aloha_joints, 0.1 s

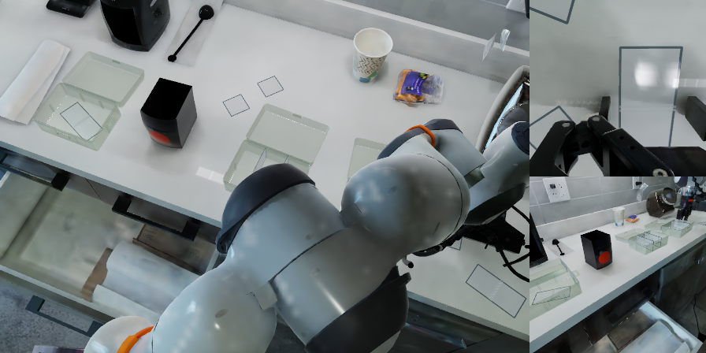R joints -52 31 0 -103 1 134 -39, 408 -511 6, 0 0 -100, 25 97 0, 68. Camera -1 -151 962, 45 4 -89, 9 -100 0
[-0.899, 0.537, -0.001, -1.797, 0.020, 2.346, -0.676, 0.82]

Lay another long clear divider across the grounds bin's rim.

[-0.902, 0.537, 0.002, -1.796, 0.018, 2.345, -0.684, 0.33]
